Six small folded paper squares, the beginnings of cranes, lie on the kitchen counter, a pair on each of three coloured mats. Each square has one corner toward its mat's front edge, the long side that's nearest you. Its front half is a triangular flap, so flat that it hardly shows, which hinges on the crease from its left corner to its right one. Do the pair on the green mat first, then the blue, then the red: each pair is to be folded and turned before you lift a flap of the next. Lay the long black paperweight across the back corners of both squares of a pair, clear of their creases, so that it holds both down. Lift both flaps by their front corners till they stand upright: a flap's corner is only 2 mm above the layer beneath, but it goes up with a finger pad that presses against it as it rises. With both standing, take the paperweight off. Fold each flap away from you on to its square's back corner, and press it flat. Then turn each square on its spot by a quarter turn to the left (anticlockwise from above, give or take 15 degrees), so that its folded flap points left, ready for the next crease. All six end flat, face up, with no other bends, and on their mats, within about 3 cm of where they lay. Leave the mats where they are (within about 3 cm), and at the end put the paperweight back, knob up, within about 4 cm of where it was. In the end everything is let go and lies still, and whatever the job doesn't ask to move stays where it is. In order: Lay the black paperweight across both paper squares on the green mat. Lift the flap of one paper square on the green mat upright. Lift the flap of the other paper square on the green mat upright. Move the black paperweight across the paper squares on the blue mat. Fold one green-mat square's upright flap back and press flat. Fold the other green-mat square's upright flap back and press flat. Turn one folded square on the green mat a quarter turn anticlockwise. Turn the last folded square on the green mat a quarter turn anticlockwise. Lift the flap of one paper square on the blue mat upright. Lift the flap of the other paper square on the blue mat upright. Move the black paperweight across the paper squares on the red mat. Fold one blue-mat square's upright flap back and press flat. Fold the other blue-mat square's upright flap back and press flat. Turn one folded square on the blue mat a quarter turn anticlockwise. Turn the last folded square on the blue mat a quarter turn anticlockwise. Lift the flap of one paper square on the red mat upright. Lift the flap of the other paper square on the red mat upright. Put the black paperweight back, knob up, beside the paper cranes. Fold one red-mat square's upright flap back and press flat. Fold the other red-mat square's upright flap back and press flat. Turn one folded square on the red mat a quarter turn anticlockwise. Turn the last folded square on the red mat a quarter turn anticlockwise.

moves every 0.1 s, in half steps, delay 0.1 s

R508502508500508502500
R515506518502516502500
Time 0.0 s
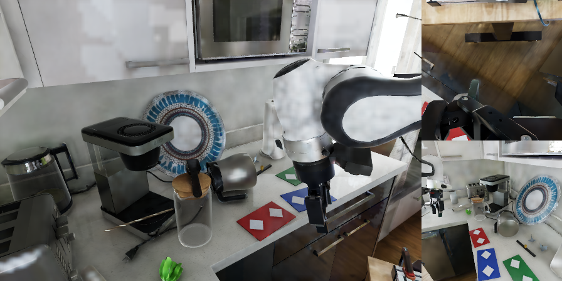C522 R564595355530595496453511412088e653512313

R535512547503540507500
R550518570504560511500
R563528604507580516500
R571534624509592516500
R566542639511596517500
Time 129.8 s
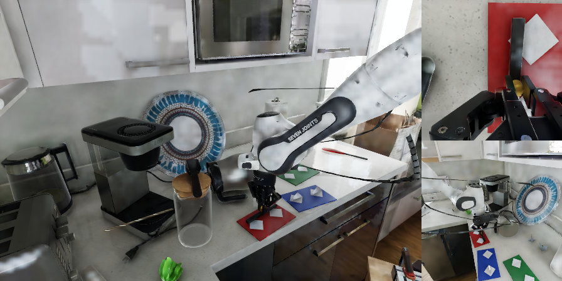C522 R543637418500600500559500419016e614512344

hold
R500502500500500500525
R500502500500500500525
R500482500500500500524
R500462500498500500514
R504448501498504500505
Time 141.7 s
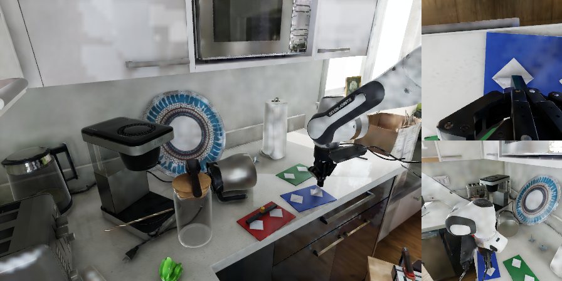C522 R605633448501600499409501458000e626510346

R481520531
R481520531
R482526527
R483532523
R486530517
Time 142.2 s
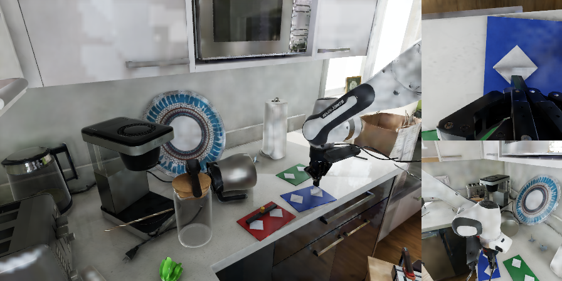C522 R603636452502600499409501458000e624512351

R490530508
R490526506
R491520504503502505500
R492514498503502505500
R495510493503502505500
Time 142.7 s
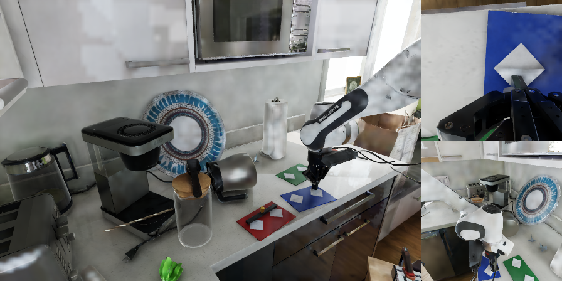C522 R603640453503600498409502458000e623513355

R496508489503502505500
R496506489503502505500
R496506489505502505500
R496504491505502505500
R496504491505502505500
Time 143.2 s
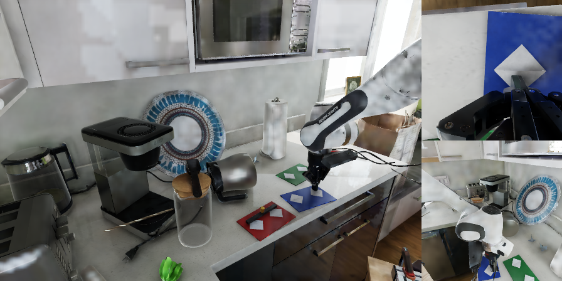C522 R603641453503600498409502458000e622513355

R496502491503502505500
R496502491503502505500
R496502491503502505500
R496502491
R496502491
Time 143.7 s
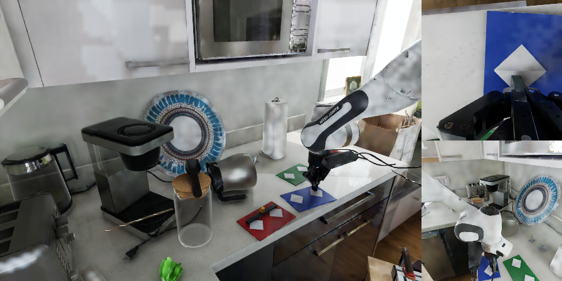C522 R603642453501600500409501459000e623513354

R496502491
R498502491
R499502494
R501502496
hold
